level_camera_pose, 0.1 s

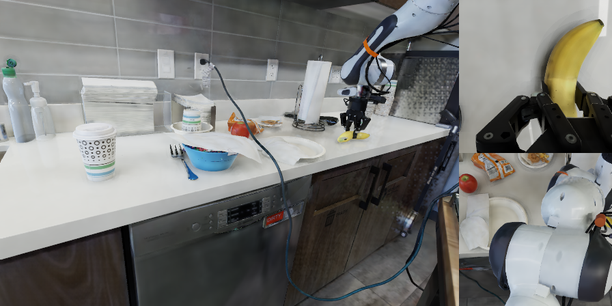R 569 269 1021, 3 100 -3, 43 -4 -90, 36. Camera 291, 3 36 93, 100 -7 0
R642567505503600497543496410036

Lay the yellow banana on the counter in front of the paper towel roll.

R641568507500600499542500409036
